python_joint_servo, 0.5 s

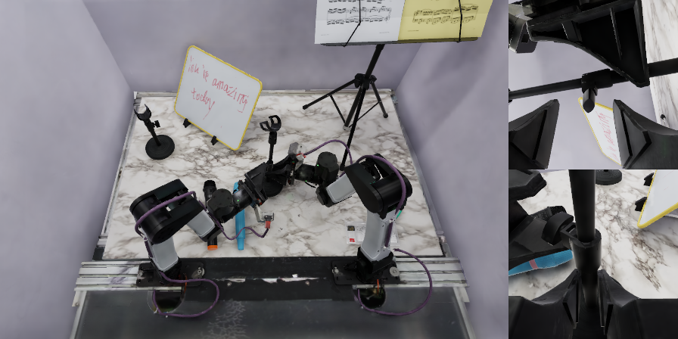R joints 25 112 34 76 -50 -1, 319 -14 95, 26 97 -1, 97 -26 -1, 16. L joints -50 102 19 83 2 105, 289 14 145, 62 -79 -1, 21 17 -96, 57. Camera -165 35 949, 50 0 -87, -1 -100 -1
right.servo_j([0.428, 1.954, 0.596, 1.328, -0.879, -0.026])
right.gripper.move(0.016)
left.servo_j([-0.864, 1.786, 0.331, 1.449, 0.042, 1.835])
left.gripper.move(0.057)

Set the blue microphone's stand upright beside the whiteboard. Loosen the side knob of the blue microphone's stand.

right.servo_j([0.430, 1.971, 0.577, 1.243, -0.889, -0.028])
right.gripper.move(0.000)
left.servo_j([-0.864, 1.787, 0.330, 1.450, 0.042, 1.834])
left.gripper.move(0.004)
